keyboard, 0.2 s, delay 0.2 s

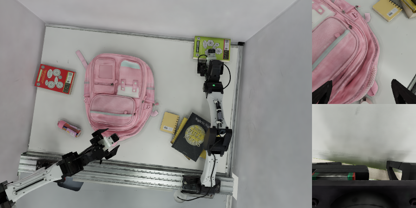R 286 1153 277, 14 72 68, -99 16 3, 88. L -227 1034 -125, 49 78 39, 54 8 -84, 96. Camera 1174, -1 100 4, 100 1 0

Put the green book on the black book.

R> d2 r5 w6 i2 e1 l6
